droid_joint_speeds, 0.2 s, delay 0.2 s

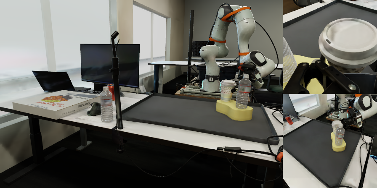R joints 44 17 -2 -137 -76 112 -28, 469 140 143, 57 -70 -42, -77 -64 3, 79. Camera 1816 165 409, -88 -41 -23, -42 91 0

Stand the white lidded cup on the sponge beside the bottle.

[0.00, 0.00, 0.00, -0.01, -0.01, 0.00, 0.00, 0.10]
